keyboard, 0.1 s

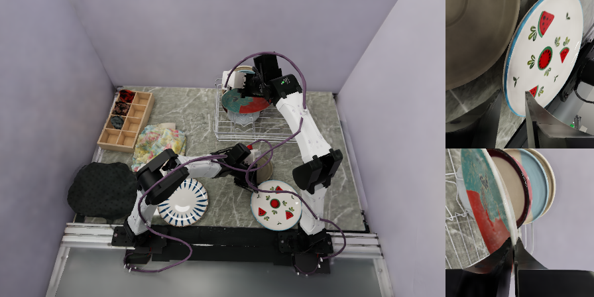R 115 683 624, -39 67 63, 7 -66 75, 6. L 141 945 322, 72 69 -10, 61 -69 -39, 29. Camera 985, 1 88 47, 100 -2 0

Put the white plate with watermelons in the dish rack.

R> a1 f4 w2 x6 L> d2 f3 s1 x9
